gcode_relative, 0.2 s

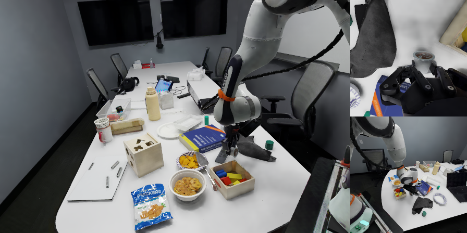R 459 -152 58, 2 -2 -100, 3 100 -2, 42. Camera 91 546 618, 66 -62 -42, -71 -70 -9

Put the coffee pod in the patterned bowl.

G91 G1 X10.3 Y-17.8 Z5.5 A-0.3 B-0.2 C2.1 S1.7
